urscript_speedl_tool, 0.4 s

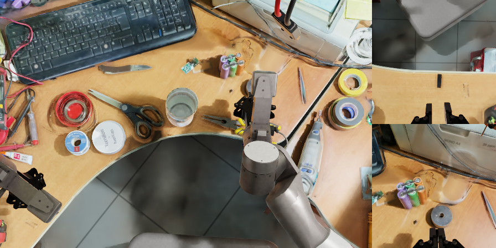R 150 1175 374, 4 66 75, 100 3 -8, 3. L -323 1194 152, 23 96 -18, -57 -2 -82, 17. Camera 1264, 0 97 26, 100 0 0

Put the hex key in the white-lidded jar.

speedl(in_tool([0.021, -0.116, -0.084, 0.19, 0.30, -0.13]), a=5) # right
rq_move(255) # right
speedl(in_tool([-0.008, 0.022, 0.019, 0.00, 0.04, 0.15]), a=5) # left
rq_move(195) # left
